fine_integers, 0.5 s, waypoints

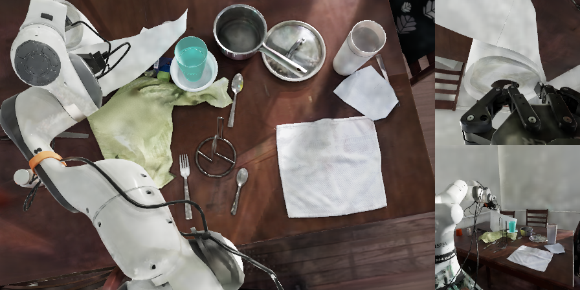R 761 544 303, 50 35 -79, -59 81 -1, 30. Camera 371 123 1195, 17 1 -99, 6 -100 0
76135,54361,30298,-7764,23746,2504,3009

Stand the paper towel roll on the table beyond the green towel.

76517,53673,29389,-7582,23884,2348,35
